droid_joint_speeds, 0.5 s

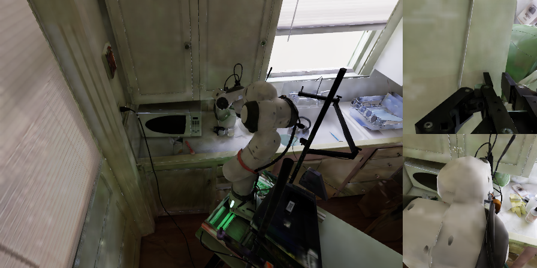R joints -23 -20 -22 -142 -114 157 9, 410 -417 376, 41 -81 -42, -48 21 -86, 20. Camera -270 655 1197, 48 -55 -69, -76 -65 0

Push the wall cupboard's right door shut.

[-0.01, -0.22, 0.14, -0.23, 0.09, -0.07, -0.01, 0.02]
